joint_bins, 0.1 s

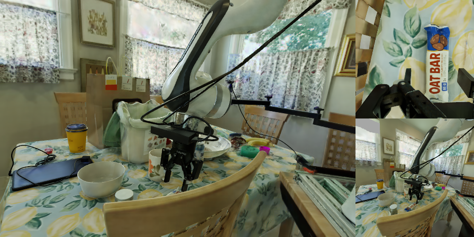R joints 12 28 -19 -134 56 155 61, 496 -65 64, 10 22 -97, 88 -47 -1, 66. Camera 424 453 384, 15 -97 -21, -98 -17 7

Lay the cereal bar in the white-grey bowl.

128 128 128 128 127 128 129 191
